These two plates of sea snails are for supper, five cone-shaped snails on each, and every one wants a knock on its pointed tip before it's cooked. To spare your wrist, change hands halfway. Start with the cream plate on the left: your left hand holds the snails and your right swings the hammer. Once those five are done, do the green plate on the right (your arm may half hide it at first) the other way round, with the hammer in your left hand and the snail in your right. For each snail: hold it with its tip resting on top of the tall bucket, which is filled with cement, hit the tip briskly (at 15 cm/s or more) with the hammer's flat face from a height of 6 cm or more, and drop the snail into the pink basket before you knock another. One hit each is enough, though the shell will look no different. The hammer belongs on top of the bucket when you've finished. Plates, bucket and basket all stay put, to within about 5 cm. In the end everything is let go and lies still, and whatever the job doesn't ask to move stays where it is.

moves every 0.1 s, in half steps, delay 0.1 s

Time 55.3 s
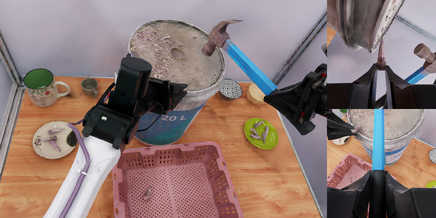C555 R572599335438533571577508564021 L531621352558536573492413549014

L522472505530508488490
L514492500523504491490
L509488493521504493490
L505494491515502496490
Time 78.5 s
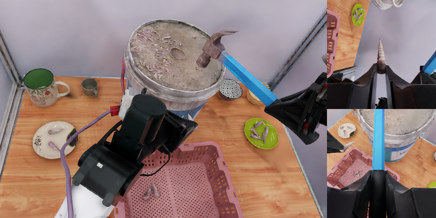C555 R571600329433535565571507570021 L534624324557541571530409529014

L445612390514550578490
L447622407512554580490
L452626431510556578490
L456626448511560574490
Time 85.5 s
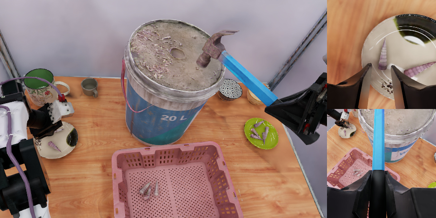C555 R571599328432535565571506570021 L431712365541583538547517413034

L505528495496500499484
L505528495496500499484
L505524495496500499488
L502516498
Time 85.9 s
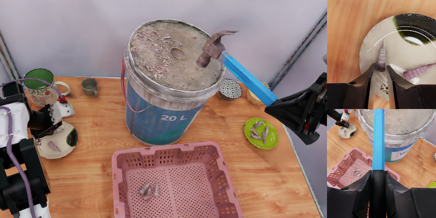C555 R571599328432535565571506570021 L432714365541583537546516413018

L500504500
hold
hold
L498500500500500502482
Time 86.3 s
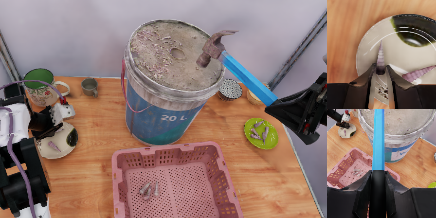C555 R571599328432535565571506570021 L432715364542583537547515413018

L498500500500500502482
L498500498500500502487
L498500498500500502487
L498500498500500502487
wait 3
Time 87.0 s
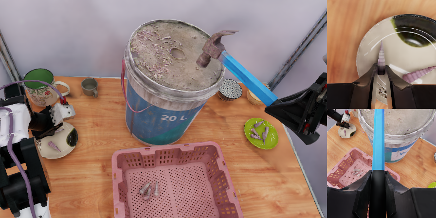C555 R571599328432535565571506570021 L432715365541583537547516413014

hold
R503490508509506507490 L498490500
R506478517518512514490 L498480502502500502490
R512480514522516517490 L498458502
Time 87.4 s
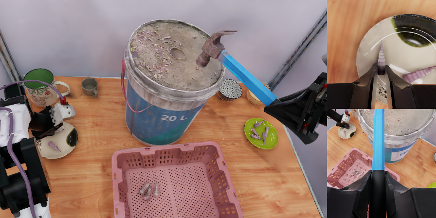C555 R570600329433534566571506570021 L432715365541583537546516413014

R519472506524520519490 L498438502
R523476497522518517490 L500394498511504509490
R523486493516516514490 L504352501521506513490
R519486496511512511490 L515310496537512523490
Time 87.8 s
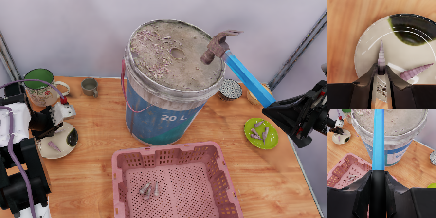C555 R572603330436527572575505566021 L432713363541584535546515413014

R510486499507510509490 L526286489549516528490
R505484505505508507490 L544290471550522533490
R503486504503506504490 L552306468552524535490
R506488503503504504490 L561328467548526534490
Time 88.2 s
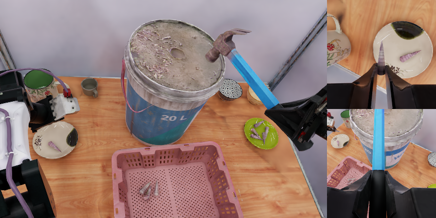C555 R573603329437524574577505564021 L437685360533581549537536415014

R506488501501504504490 L567342464544528534490
R504488501 L573346467542528532490
R504490501 L579348468542530532490
R504490501 L587352469541532529490
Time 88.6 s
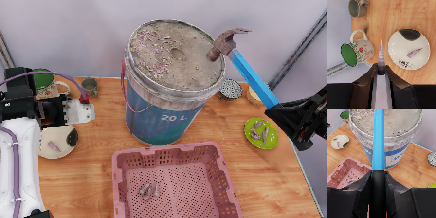C555 R573603329438524575578506563021 L449663354529574560518557420014

R504490501 L593356469537532527490
R502490500 L598364472531534524490
R502490498 L600364474529534522490
R500490498 L603356483530536520490
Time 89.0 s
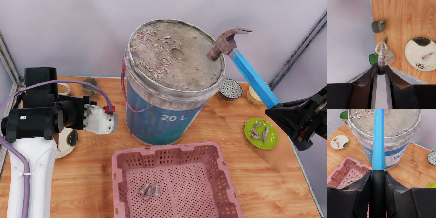C555 R574603330438524575578506562021 L466645350532568566497570429014

R500490498 L607354481530536518490
R500490498 L610360488530536514490
R500490498 L611376498527538513490
R500490498 L601408511521532511490
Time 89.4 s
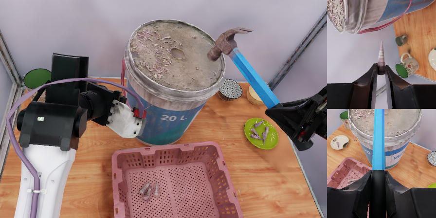C555 R574603329438523575578506562021 L485624348541560569478579443014

R500490500 L590430521517528510490
R500492500 L574448519515522508490
R500492500 L564450518515520506490
R500492500 L558452519517518506490
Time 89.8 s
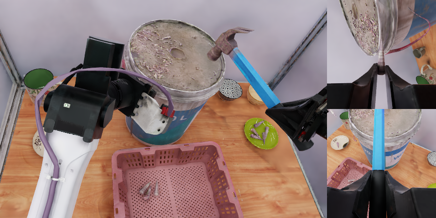C555 R574602329438523575578506562021 L501616351549558565466582453014

R500494500 L560454522520516504490
R500494500 L569460529522518505490
L576464536524518505490
L588466552530520504490
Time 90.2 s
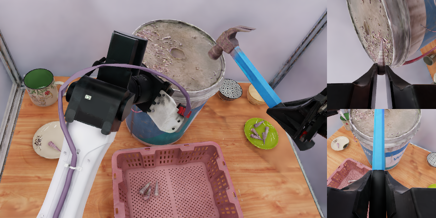C555 R574602329438522575578506562021 L512614354554557562460582460014

L597468563534520504490
L576486554530514502490
L553496545528508500490
L519502525520502499490
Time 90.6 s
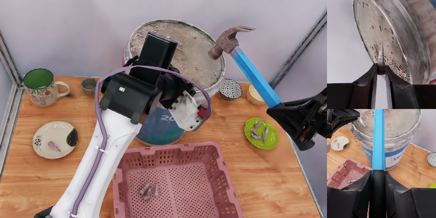C555 R574602329438522575578506562021 L527619361558556559453583469014

L501496510518500498490
L493482495514500498490
L491490491508500499490
L491490491
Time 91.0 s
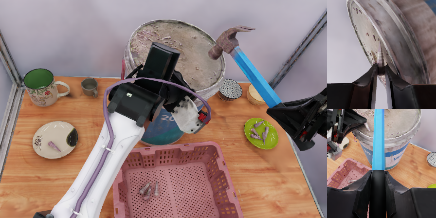C555 R574602329438522575578506562021 L529624363559553561453584473014

L491490491
L493490491
L491490491
L491490493
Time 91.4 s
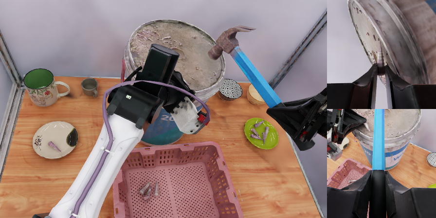C555 R574602329438522575578506562021 L529624363559552562453584474014

L491490491
L493490493
L493490493
L493490493
L495490495
L498490498
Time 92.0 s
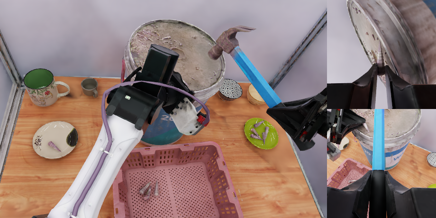C555 R574602329438522575578506562021 L528624362558553562452584474014

L500492500
L502492502
L502492502
L502492502
L502492500
L502492502
L502492502
L500492502
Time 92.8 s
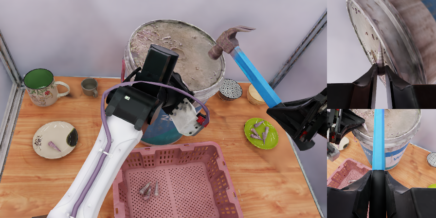C555 R574602329438522575578506562021 L528624362558553561452583473014

L502492502
L502492502
L504492502
L497484510512496502490
L492476515524492505490
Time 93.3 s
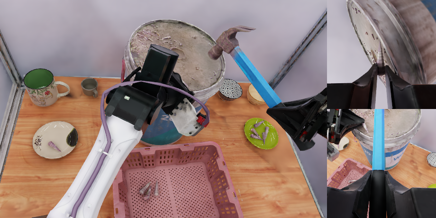C555 R574602329438522575578506562021 L528623362558553561452583473014

L488480513527490507490
L485490506525490509490
L492504499515494508490
L498512500507498505490
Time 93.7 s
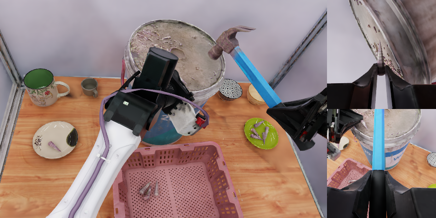C555 R574602329438522575578506562021 L526621362554549568450584479014

L500516502
L502518502
L502514502
L502510500
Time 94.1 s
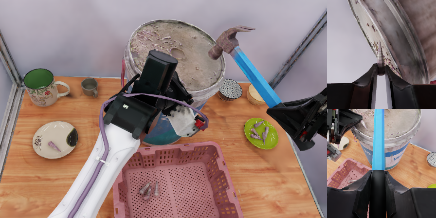C555 R574602329438522575578506562021 L525622362553549569449584480014

L502508500
L502508500
L502508500
L502504500
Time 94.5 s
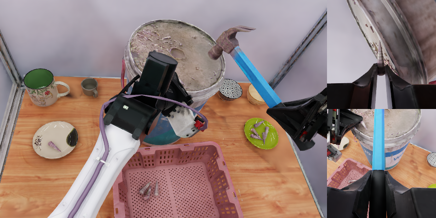C555 R574602329438522575578506562021 L525623362553549569449584480014

hold
hold
hold
hold
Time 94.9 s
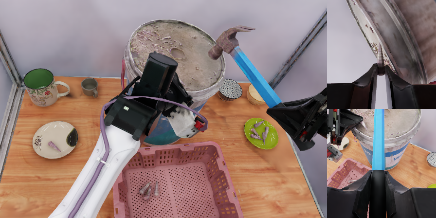C555 R574602329438522575578506562021 L526623362553548570449584481014

R481498488502492500490 L500504500
R465496473502484500490 L500506500
R458496468502482500490 L500506500
R458494468502482502490 L500508500
R474494481502488502490 L500508500
R489496493 L500510500
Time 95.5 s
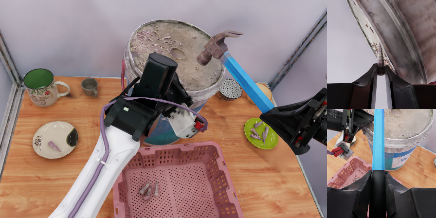C555 R568602325432522570573506568021 L526623362553548570449584482014

R489542507491498493490 L500510500
R484588516482498486490 L500510500
R481636520471498478490 L500512500
R484670516461498471490 L500512500
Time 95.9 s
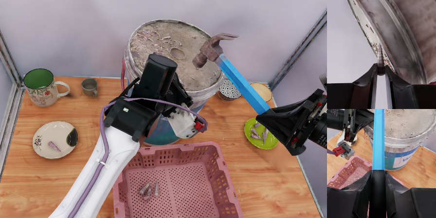C555 R567606326432525569572506569021 L526623362553547570449584482014

R494582501480498485490 L500512500
R503478490502498502490 L500512500
R510416481517498512490 L500496488490500503490
R515390474522498517490 L497480473483500504490
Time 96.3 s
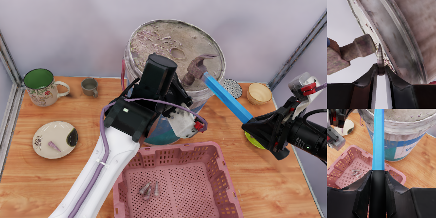C555 R566615327434533567573507568021 L525623362553547571449584482014

R513410477518498514490 L497466463482498500490
R508448483509498507490 L499458462487494494490
R503486490 L496478453483492488490
R501504492 L493488445480490485490
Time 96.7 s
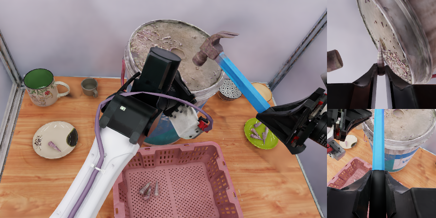C555 R567602326432521570572506569021 L525616357553549569449584479014

R501506494 L487486440484488482490
R501506492 L484478437488488480490
R501506494 L483490439490486481490
R501504494 L486508448486486480490
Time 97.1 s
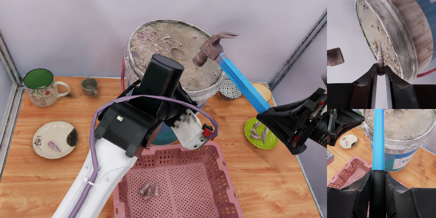C555 R567602325432522570572506569021 L525616348554551567455585472014

R499502496 L489532456482486480490
L493536461483484478490
L493548457481480473490
L494554451482478469490
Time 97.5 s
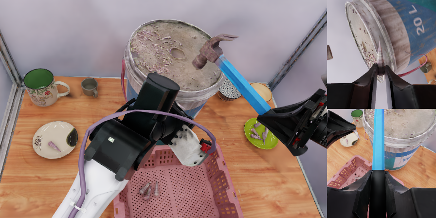C555 R567603325431523569572506569021 L523623339554555564462584461014

L493584445474472464490
L493608443467466461490
L497636447459458460490
L502650456455452460490
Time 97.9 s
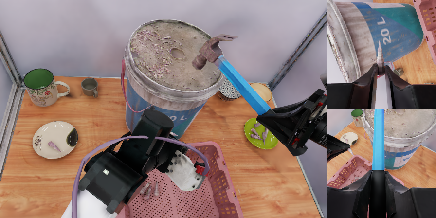C555 R567603325431524569572506569021 L521640327554559560475579444014

L504658468452446462490
L506660481450440463490
L507662489451436470490
L507668493451436476490
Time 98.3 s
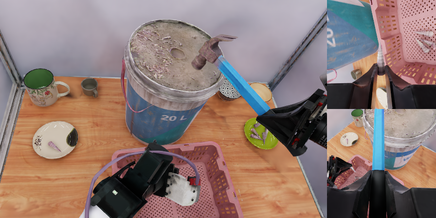C555 R567603325431524569572506570021 L520669318547570554498562422014

L506660497456442484490
L504646497461446491490
L507584505477462491521
L511534511491474491521
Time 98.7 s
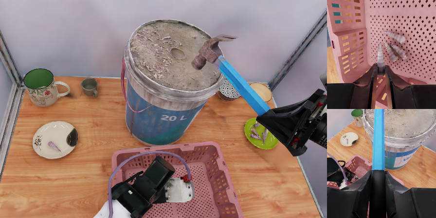C555 R567603325431524569572506570021 L519695314536581546520541411014

L510502515501484490519
L508496515503490492500
L505500511501492496500
L503502508500494498500
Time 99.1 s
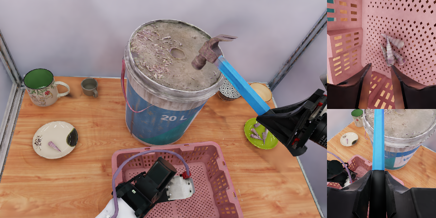C555 R567603325431524569572506570021 L520697315535581547527539412033

L501502506
L470474500492478499500
L436444494482462500500
L418418498480448497500
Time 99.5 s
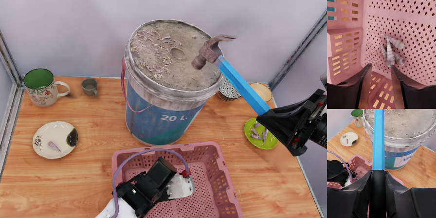C555 R567603325431524569572506570021 L519697315534582547532537413033

L408396507483438494500
L402406510485430490500
L394426509481424488500
L377450517484412486500
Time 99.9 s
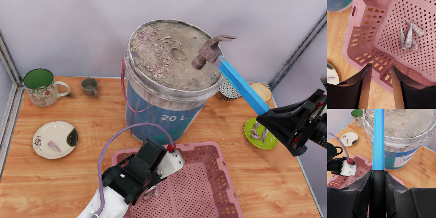C555 R567603325431524569572506570021 L507684319523583551559529425033

L370460524486406482500
L365480533490402481500
L364496539490402481500
L363514545490402483500
